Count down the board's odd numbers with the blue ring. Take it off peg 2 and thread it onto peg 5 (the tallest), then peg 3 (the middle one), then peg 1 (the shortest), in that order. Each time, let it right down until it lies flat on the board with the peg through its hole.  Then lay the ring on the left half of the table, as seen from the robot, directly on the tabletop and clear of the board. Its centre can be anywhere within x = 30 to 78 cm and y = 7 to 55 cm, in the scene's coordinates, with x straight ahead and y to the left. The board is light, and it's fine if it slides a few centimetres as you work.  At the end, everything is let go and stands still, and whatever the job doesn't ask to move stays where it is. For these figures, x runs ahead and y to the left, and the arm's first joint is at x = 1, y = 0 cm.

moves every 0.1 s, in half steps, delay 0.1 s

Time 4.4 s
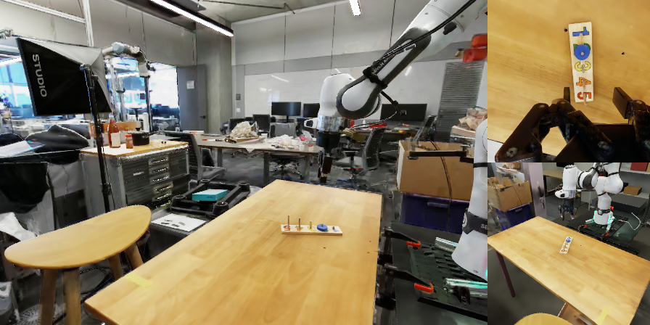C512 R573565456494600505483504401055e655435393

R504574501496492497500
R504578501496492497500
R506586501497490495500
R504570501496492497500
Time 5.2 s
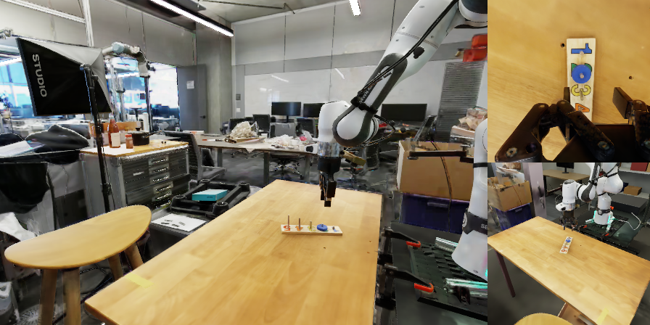C512 R577586454500600501491501400055e641438401

R492540509498494498500
R489526508
R486522510
R484520510
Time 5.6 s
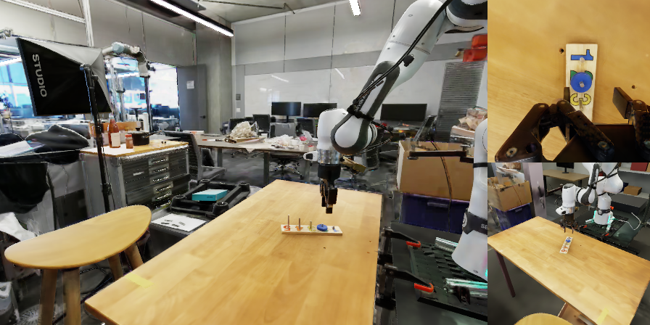C512 R578590454501600500493500400055e637439404

R486520510
R487522508
R487524508
R487520508
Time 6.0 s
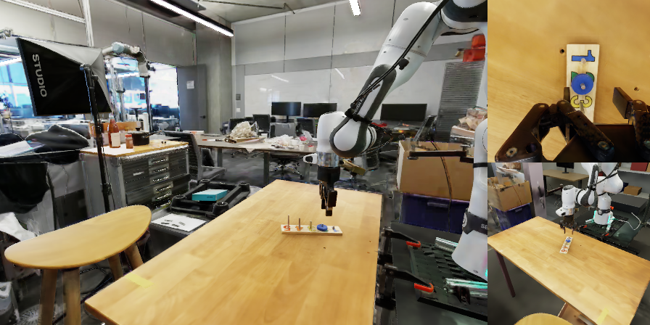C512 R578592454501600500493500400055e635440405

R487516508
R485510508
R485506508
R485502506
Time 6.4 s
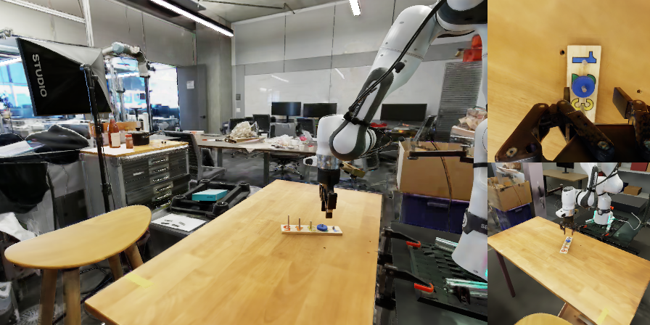C512 R578594454502600500493500400055e634441405

R485502506
R487502504
R491504503
R496504501
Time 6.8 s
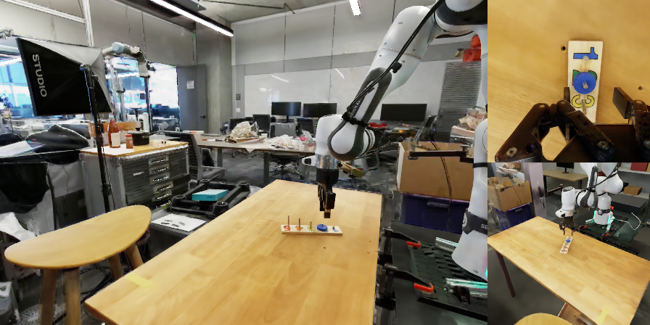C512 R576594455500600500494500400055e633441406

R500502502
hold
hold
hold
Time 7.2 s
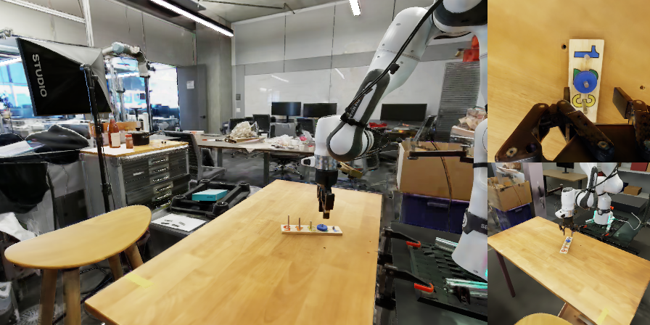C512 R576594455500600500494500400055e631442407

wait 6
R500512500
R500528500
R500542500
R500552500
R498552498
R496542499
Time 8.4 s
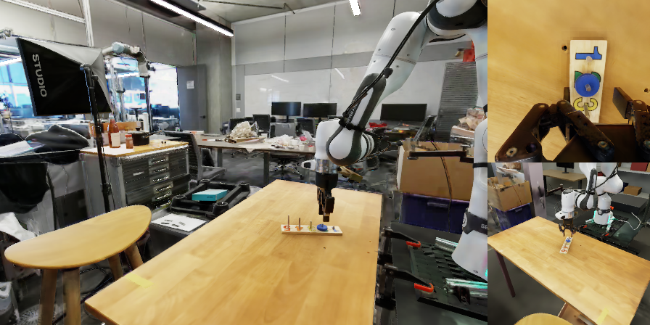C512 R576600455500600500493500400055e628444408

R496534501
R493528503
R495526503
R495526503
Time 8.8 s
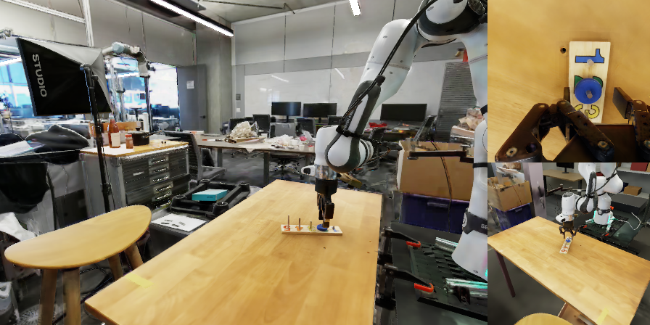C512 R576603455500600500494500400055e625446410

R495526503
R496528501
R496522501
R496516501
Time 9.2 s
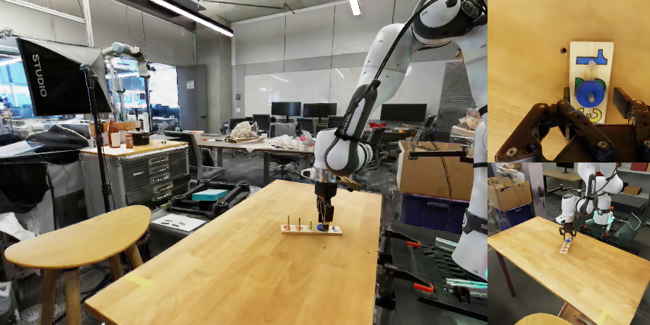C512 R576606455501600500494500400055e623447411

R496510501
R496506501
R498506502
R500504502
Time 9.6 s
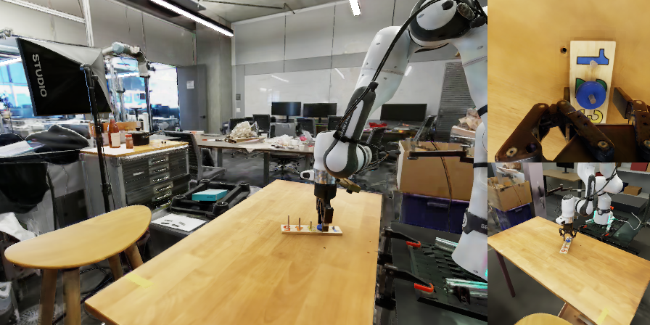C512 R575607455500600500494500400055e622448412

hold
hold
hold
hold
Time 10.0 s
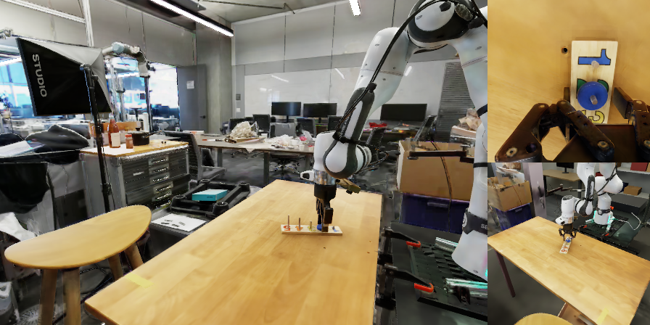C512 R575607455500600500494500400055e622448412

hold
R500498498500500500460
R500498498500500500460
R502498498500500500460
R505498497500500500460
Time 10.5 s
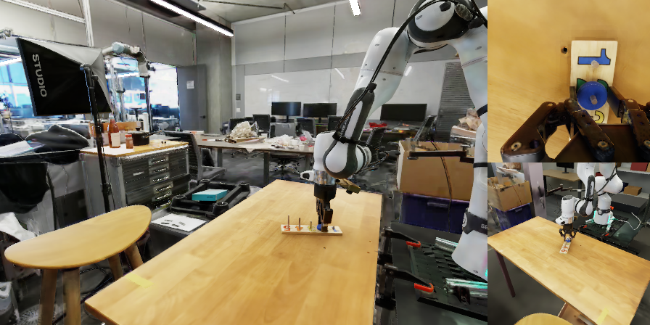C512 R575607455500600500494500400037e622448412

R507488493500500500463
R512476490500500500463
R512454490500500500463
R512432490
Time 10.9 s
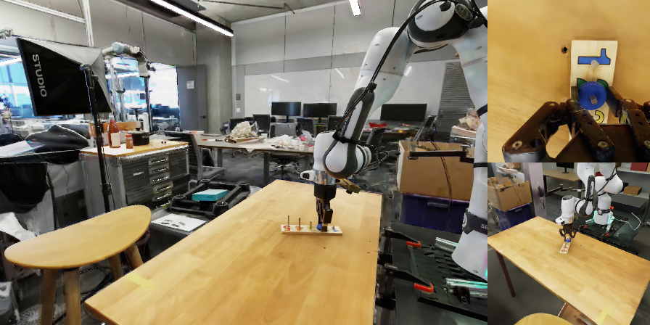C512 R575607455500600500494500400037e623447412

R510418487
R508412487
R482420487
R458434487
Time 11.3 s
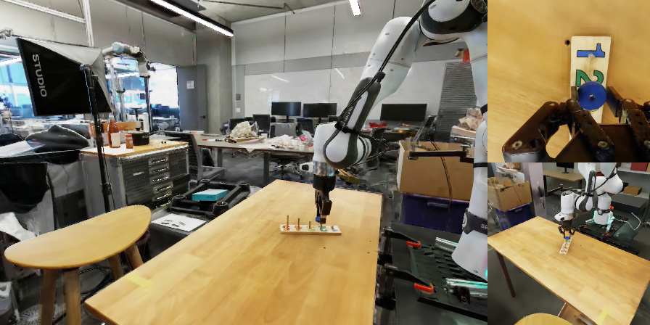C512 R573597456498600500494500400037e628444409

R435456491
R419474497
R433488501499502494490
R435500504499502492490
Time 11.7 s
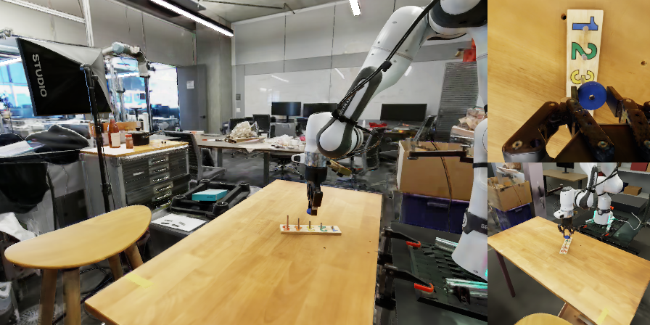C512 R562591455497600500495500400037e629443406

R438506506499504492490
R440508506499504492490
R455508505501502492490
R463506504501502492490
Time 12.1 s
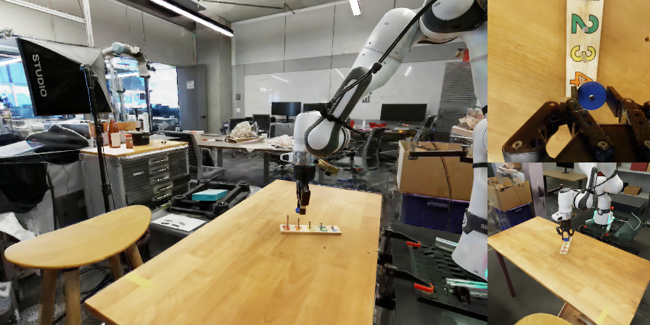C512 R553591456497600500494500400032e624445408

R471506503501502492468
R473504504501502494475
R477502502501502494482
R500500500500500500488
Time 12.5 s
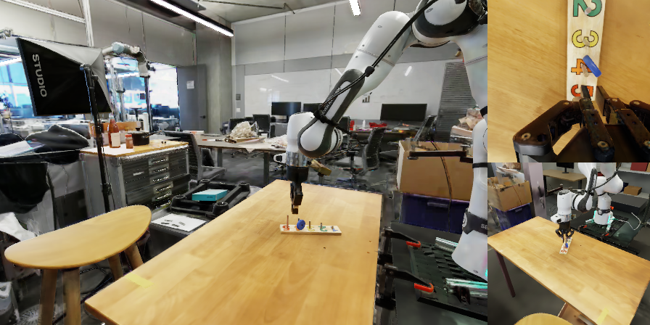C512 R548592457497600500495500400002e621447408

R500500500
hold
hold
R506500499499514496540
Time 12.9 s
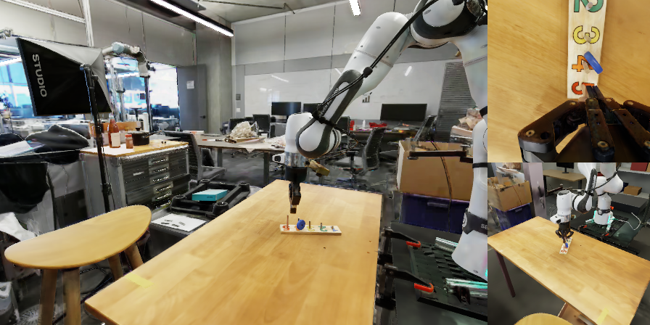C512 R548592457497600500495500400000e621448409

R512500498497528493540
R516502499496542489540
R519502497494548485540
R519500497493552483532
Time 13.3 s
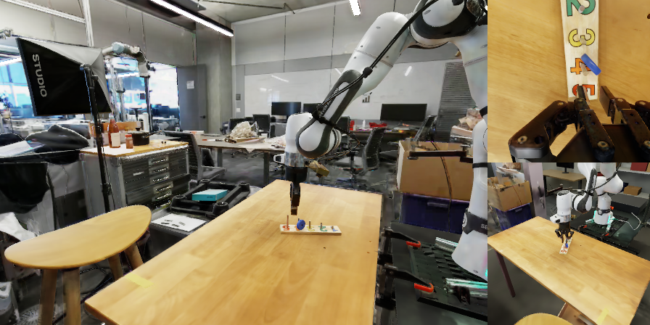C512 R550592457499600499480499402032e621448409

R515500496493552483523
R513500496493552483514
R511502498495552483505
R512502498495552483500
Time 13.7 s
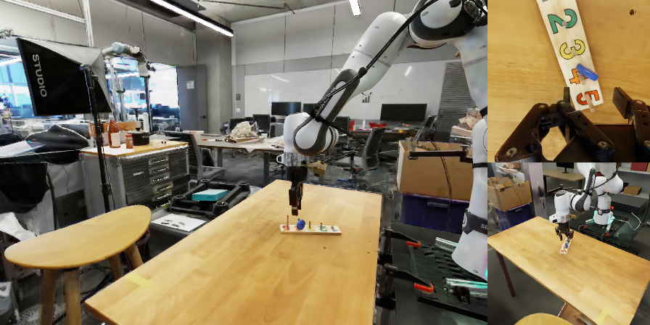C512 R552592456505600494453497412055e619448409

R512502498495552483500
R513502496493552481500
R512500498493552481500
R509500497496538485500
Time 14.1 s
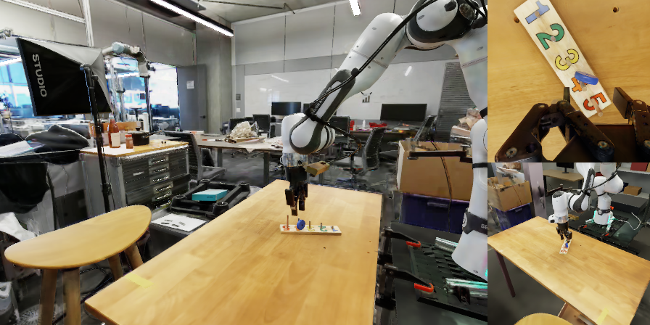C512 R554593456509599489434498425055e618449409

R504500499498524489500
R503498496499514492500
R503498496499508492500
R505496497499506492500
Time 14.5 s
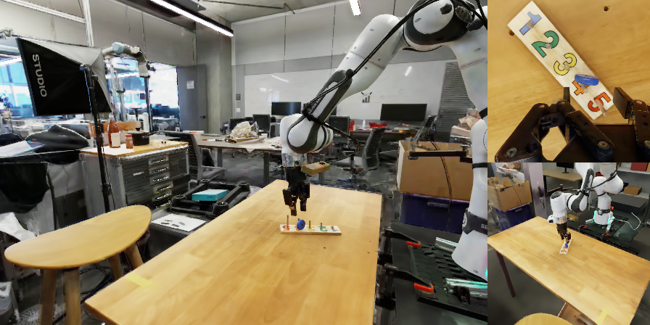C512 R553593456510599488429498429055e617450409

R505496497499506492500
R502498498501504494500
R502498500
hold
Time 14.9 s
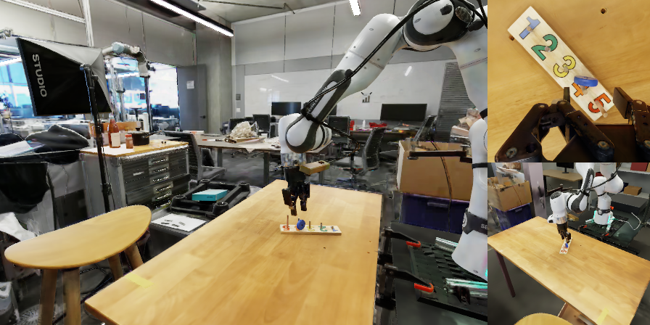C512 R554593455512598487428500431055e617450409

R504500503
R504500503
R504500503
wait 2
R504518501
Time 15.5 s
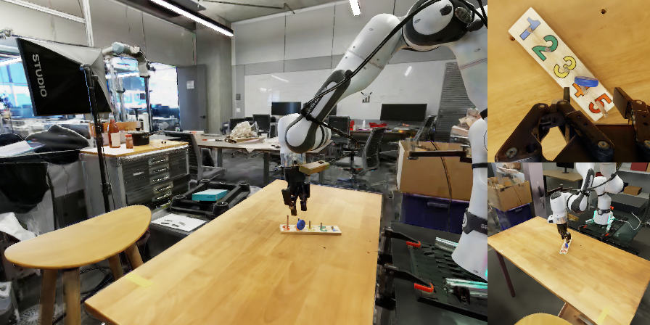C512 R554593456513598487428500431055e616450409

R504532499
R505538497
R502540498
R498538500
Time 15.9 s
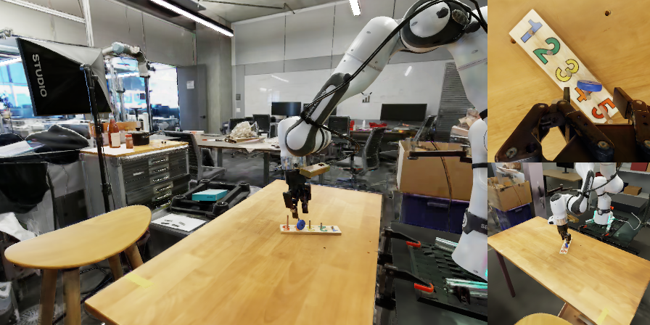C512 R556597455515598487428502431055e614452409

R494534497
R492530497
R492526497499500506500
R492524497499500506500
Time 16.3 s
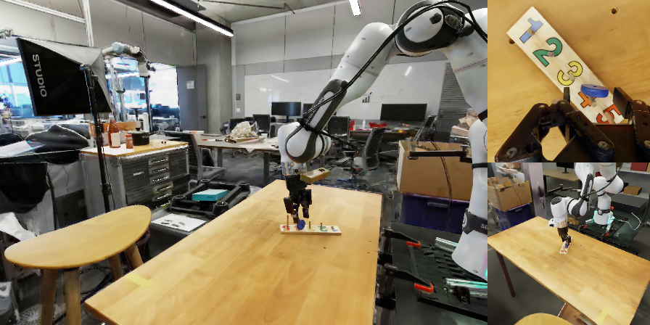C512 R556601455516598488428503431055e612454410

R490524496499500508500
R490522496499500508500
R488516496499500508500
R488512496499500508500
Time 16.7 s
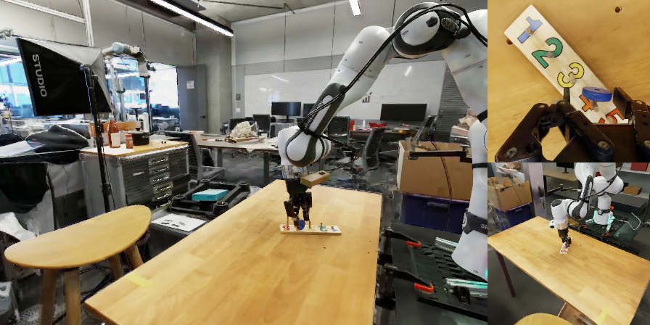C512 R557603455516598488428503431055e611455411

R488506498499500508500
R488504498499500508500
R488504498499500508500
R488504498499500508500
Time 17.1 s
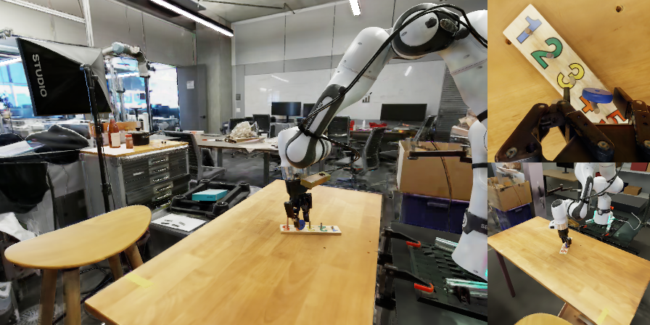C512 R556604455516598488428503431055e611455411

R492504497499500508500
R498504498
R502502498
R507500497
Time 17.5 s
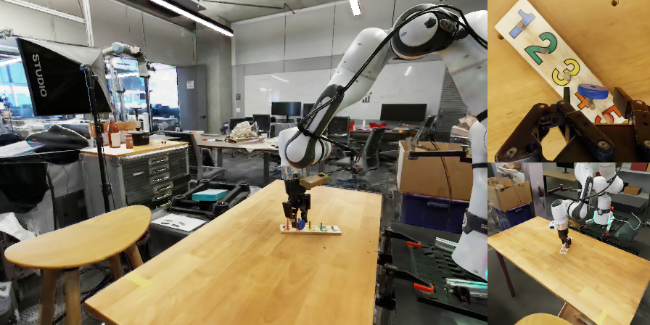C512 R555604455512598488428501431055e611455411

R505500497
R503498496
R501496496
R500496498
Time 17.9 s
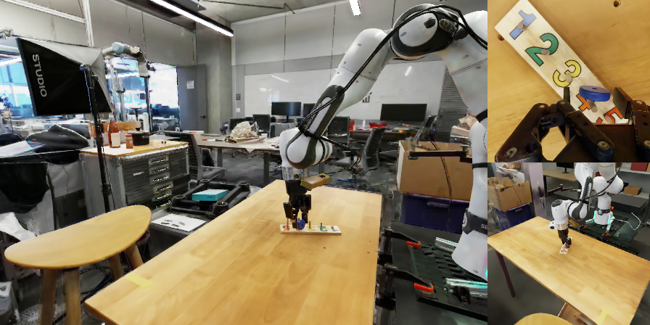C512 R555605455512598488428500431055e611455411

R500496498
R502496500
R502496500
R502496500500500500460
R502496500500500500460
R502496500500500500460
R502496500500500500460
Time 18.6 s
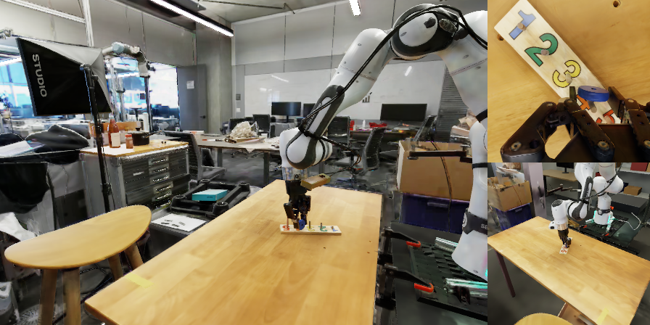C512 R555605455512599488428500431038e611455411

R502496498500500500463
R505496497500500500463
R507490495500500500463
R509484495
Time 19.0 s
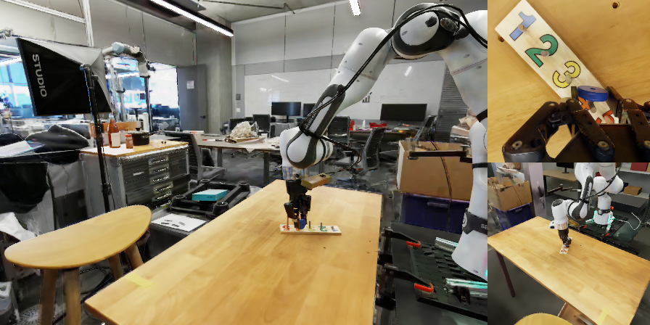C512 R556604454512599488428500431038e612454411

R509472495
R507462497
R506448499
R508436499
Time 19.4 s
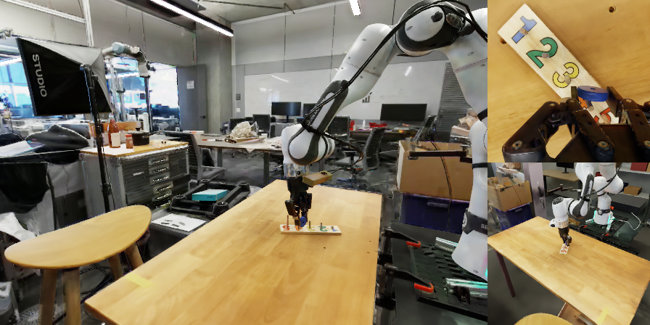C512 R555600454510599488428499431038e615452410

R504434490503490505490
R497436481510478514490
R490456460513470520490
R481474444516466527490
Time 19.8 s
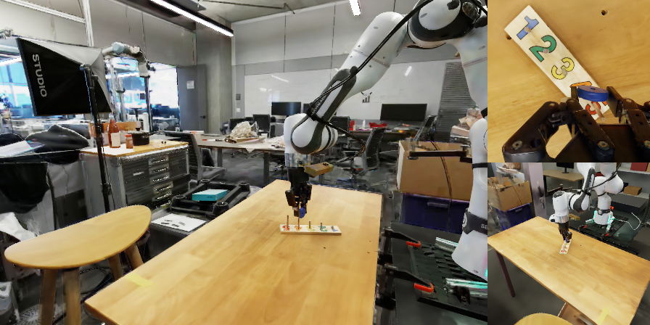C512 R553591452502600492434495425038e621447406

R474490433518464529490
R471498430518464529490
R469506432515464531490
R468512436515464531490
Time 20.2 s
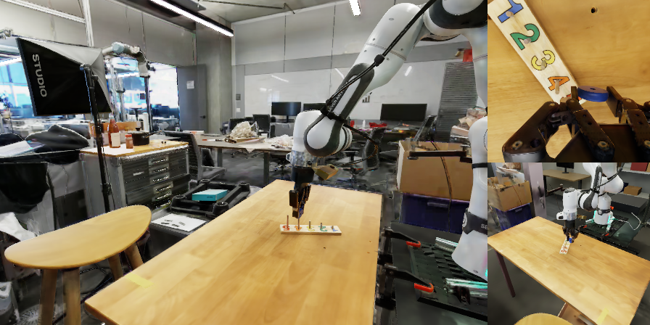C512 R549590444489599499448493415038e625444403

R472528447515464531490
R477542458517464531490
R487552478516468527490
R491552494511474520490
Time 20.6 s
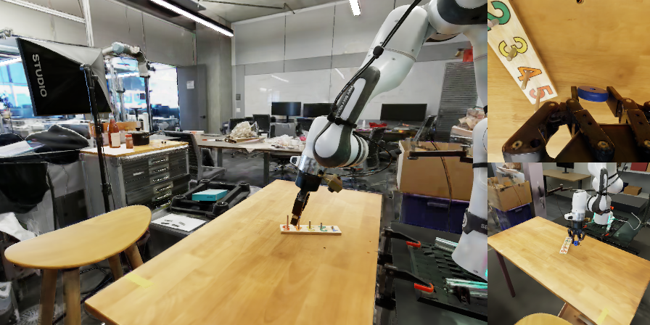C512 R545593435472596504465493407038e625445405

R488556502509476520490
R483548505505482517490
R478548500505480519490
R475546494505478521490
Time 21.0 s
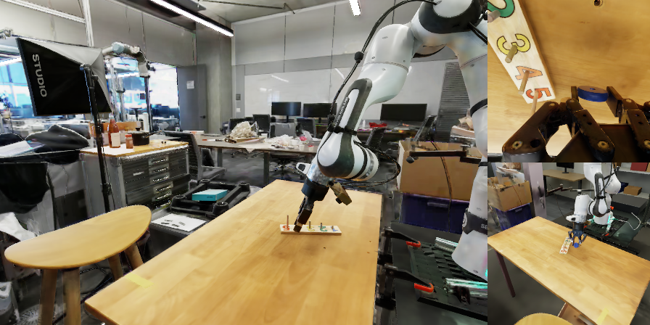C512 R547598437464593506476497403038e624450419

R473542490504478523490
R476534488499484518490
R476532488499484518490
R473528490502482523490
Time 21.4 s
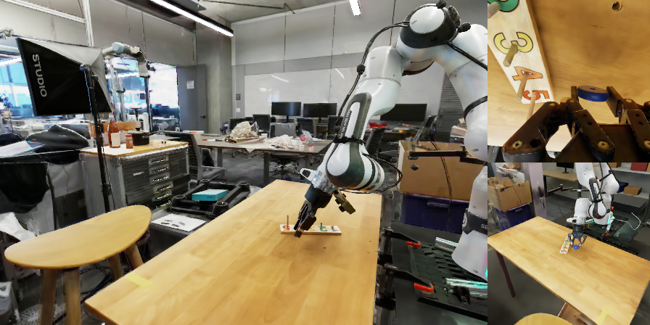C512 R547603437456590506485499401038e626457432

R473526490504478525490
R478528488501484520490
R480528489498490514490
R477522490496496510490e494542536
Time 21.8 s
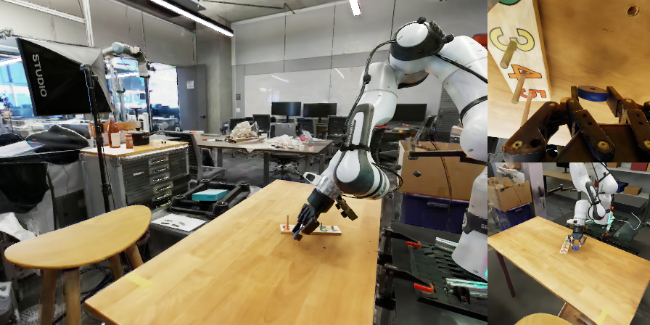C512 R547605436449586505494502400038e627464441

R475512490497498508490
R475508494497498506521
R476506496497500506521
R478508496495500505521
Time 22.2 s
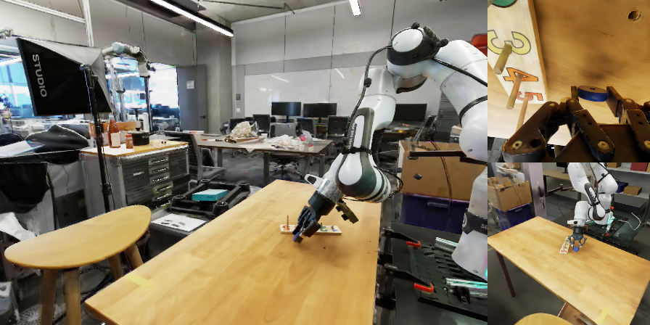C512 R546606436448585504495502400050e628466443

R478508496495500503514
R480510499
R484510499
R488508498
